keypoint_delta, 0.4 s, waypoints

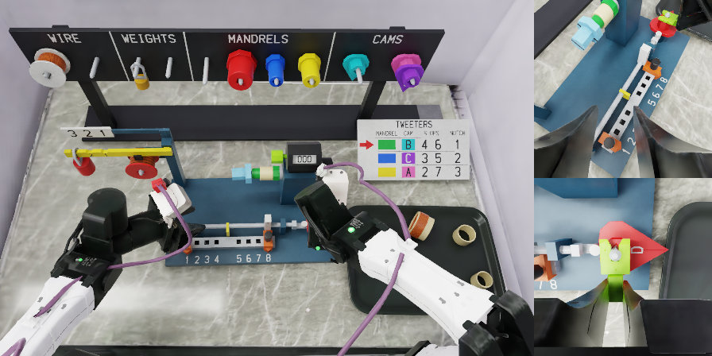R 136 858 313, -2 84 54, 100 1 4, 16. L -119 780 313, 80 34 50, 53 1 -85, 42. Camera 951, 2 89 46, 100 -3 0

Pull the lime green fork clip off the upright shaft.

R514510434514512481483513479 L500500500502500496498500504
